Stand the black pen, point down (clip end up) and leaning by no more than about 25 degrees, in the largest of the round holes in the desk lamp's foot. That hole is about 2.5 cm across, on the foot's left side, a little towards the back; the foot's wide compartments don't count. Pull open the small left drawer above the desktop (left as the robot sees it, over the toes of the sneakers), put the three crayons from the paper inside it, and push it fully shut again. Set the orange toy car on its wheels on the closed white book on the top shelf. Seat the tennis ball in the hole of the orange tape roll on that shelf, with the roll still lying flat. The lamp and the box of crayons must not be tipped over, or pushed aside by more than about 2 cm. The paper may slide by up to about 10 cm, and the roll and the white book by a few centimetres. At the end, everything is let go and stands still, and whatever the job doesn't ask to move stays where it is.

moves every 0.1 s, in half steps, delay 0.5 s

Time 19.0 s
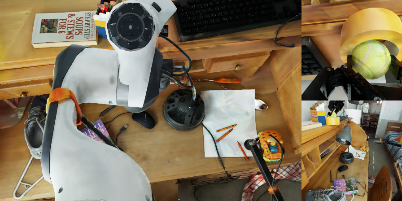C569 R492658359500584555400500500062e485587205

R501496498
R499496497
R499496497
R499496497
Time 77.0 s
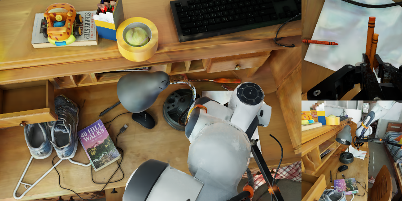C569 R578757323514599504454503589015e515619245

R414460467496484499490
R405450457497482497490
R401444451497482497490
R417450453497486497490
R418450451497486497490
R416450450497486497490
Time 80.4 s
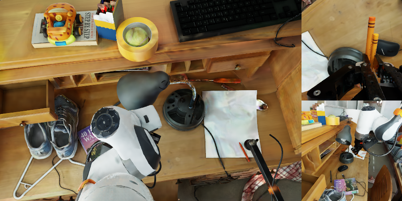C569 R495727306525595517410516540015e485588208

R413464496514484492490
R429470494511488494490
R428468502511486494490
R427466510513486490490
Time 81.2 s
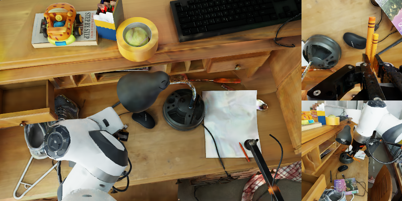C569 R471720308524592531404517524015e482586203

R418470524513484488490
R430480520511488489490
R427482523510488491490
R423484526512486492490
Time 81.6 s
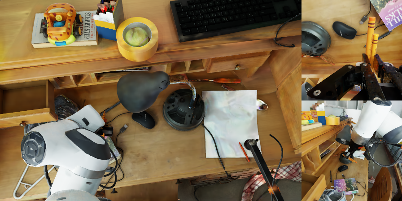C569 R461716311525588540403520516015e481586202

R413482531514482492490
R431488523511486494490
R427488523510484497490
R423488528510480502490
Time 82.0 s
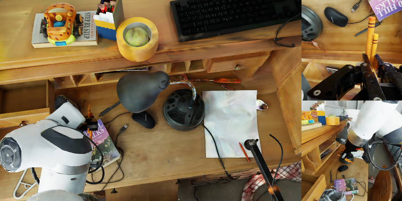C569 R450711315525584547403524509015e479586203

R412486533511476504490
R401488535512472509490
R396492535510468513490
R396496535509468514490
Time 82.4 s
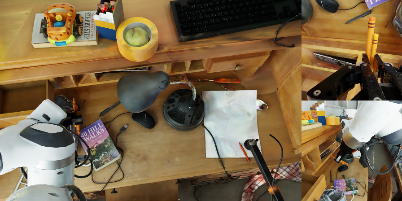C569 R440708319523581554404526501015e477587205

R396496535509468516490
R394496536509468516490
R396496535509468516490
R393498532506470517490
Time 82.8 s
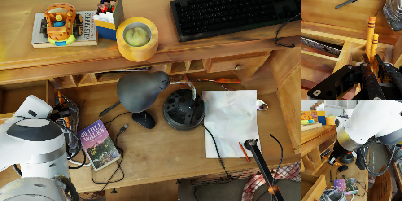C569 R428704325514577562404526489015e475588209

R389502528504470519490
R395504522502474518490
R391512516499476519490
R386520512498478521490
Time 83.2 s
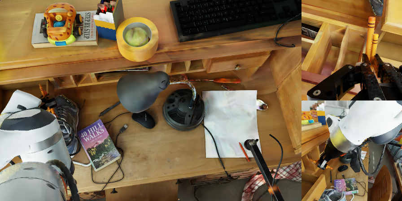C569 R415702330499574567406522475015e473591214

R397520505497480518490
R409540503492484516490
R420556501486486514490
R440572500479490509490
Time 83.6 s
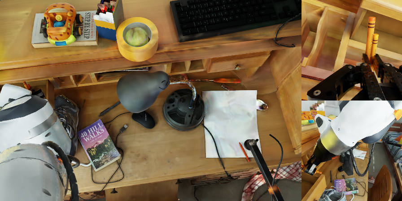C569 R402702335485571568409517463015e471594221

R456578498478494507490
R467574498479496505490
R475550497485496505490
R480538497488496504490
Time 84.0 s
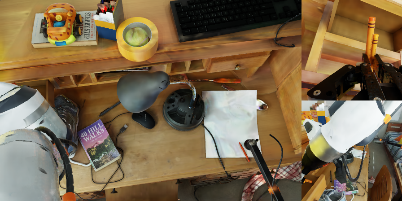C569 R391705336475571566411511455015e468599228

R482530495490496505490
R485526494490496505490
R486526492490496505490
R486524492490498505490
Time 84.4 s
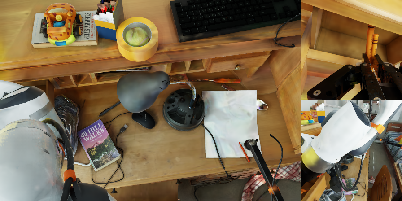C569 R388717337474577559412506454015e465604234

R484522492490498505490
R484520492492498505490
R484520492492498503490
R486516492494498504490
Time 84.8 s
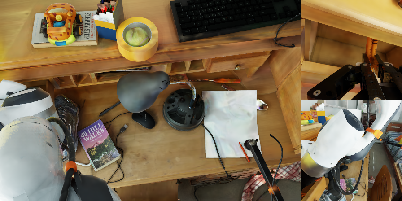C569 R388721337474579556412505453015e465607237

R485510494494498504490
R485504494496498505490
R486500492
R486498492
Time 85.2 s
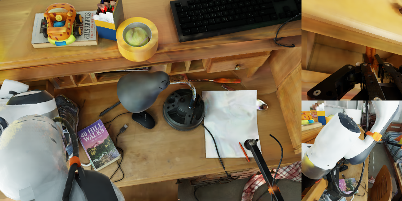C569 R387724337474581553412503453015e465608239

R487498490
R488498491
R494500493
R498502495
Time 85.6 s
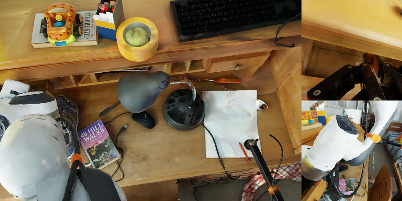C569 R387726338474581552412503453015e465609240

hold
hold
hold
hold
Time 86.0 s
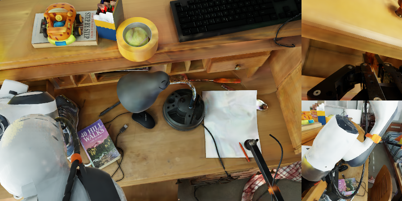C569 R385725337473581552412501452015e465610240

hold
R503500499501500498515
R503500499501500498515
R503500499501500498515
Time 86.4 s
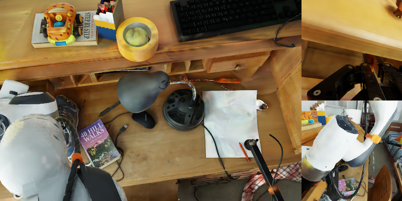C569 R385726337472581551412500452015e465610241

R503500499501500498507
hold
hold
hold
hold
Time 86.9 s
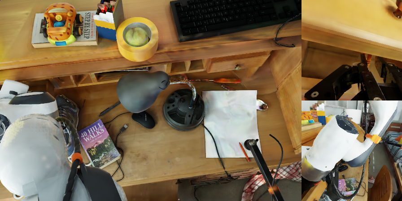C569 R385726337472581551412500452030e465610241

hold
hold
hold
R497458497511500500500
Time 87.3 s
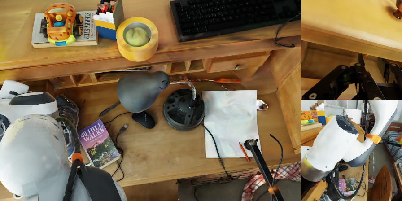C569 R385726336472581551412500452030e465609240

R493420495521500502500
R505384487528502505500
R516358481532504506500
R545376472524506505500
R571406461514508503500
R590436456506510500500
R599464450501512496500
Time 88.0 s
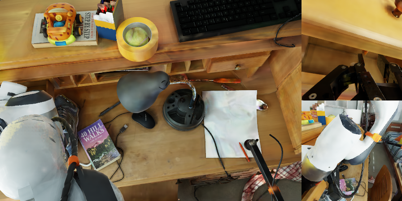C569 R385720336472578556413504450030e465606237

R604478448498512495500
R606486447494514493500
R583488457496512494500
R582490459494512493500
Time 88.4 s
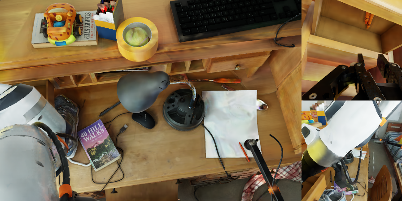C569 R391704333471571564413508452030e468598226

R585492458495514492500
R596494456494516489500
R583494463497514490500
R585492462497514490500
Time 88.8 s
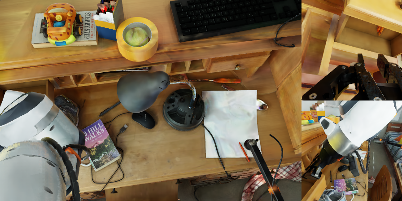C569 R404703327477573564411510456030e472593218

R590490462496516488500
R598492458494518487500
R583490463495514490500
R586490460497514490505
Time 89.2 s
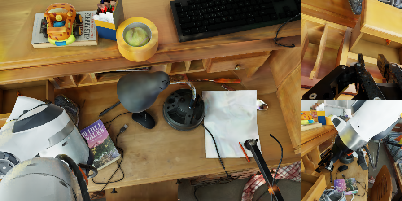C569 R415703322483576563409512461030e476589211

R590490462496514488505
R599492459496516488500
R582490465497514490500
R583490463497514490500
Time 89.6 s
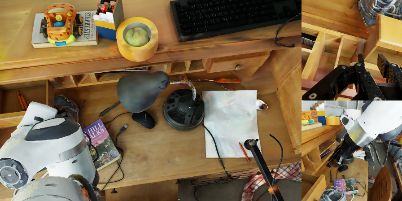C569 R426703317491578561407516467030e479587204

R587488463495514490500
R595490460494516487500
R579488466495512490500
R582490470495514490500
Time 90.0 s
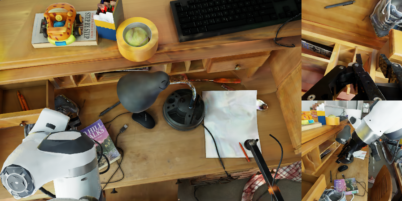C569 R438704312499580560406520472035e482585197

R588492472495514492500
R600494474491516490500
R581494480494514493500
R582496489491514496500
